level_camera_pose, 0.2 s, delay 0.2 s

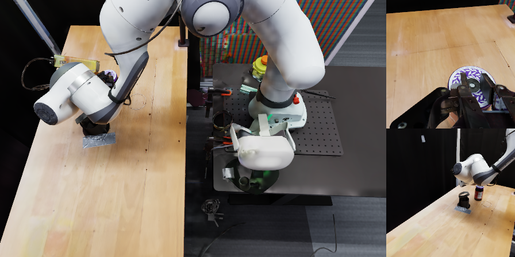R -324 737 603, 15 54 83, 98 0 -18, 19. Camera 884, 0 89 46, 100 0 0
R419684401515554583598500482019

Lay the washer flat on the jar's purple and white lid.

R419684401515554583598500482030
